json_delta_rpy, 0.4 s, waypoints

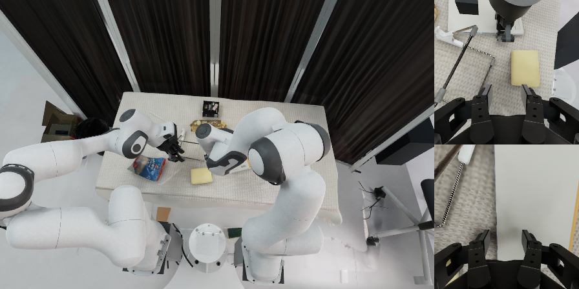R 390 -43 30, 8 -25 -97, 30 -92 26, 45. L 350 144 131, -6 -52 -85, -96 -21 20, 40. Camera -122 -34 1190, 45 1 -89, 7 -100 2

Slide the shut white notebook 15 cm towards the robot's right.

{"right": {"position": {"x": 8.0, "y": -0.4, "z": 0.0}, "rotation": {"roll": 2.0, "pitch": 0.3, "yaw": 0.5}, "grip": 1.00}, "left": {"position": {"x": 1.7, "y": 10.4, "z": 4.9}, "rotation": {"roll": -1.2, "pitch": 1.7, "yaw": 0.9}, "grip": 0.35}}
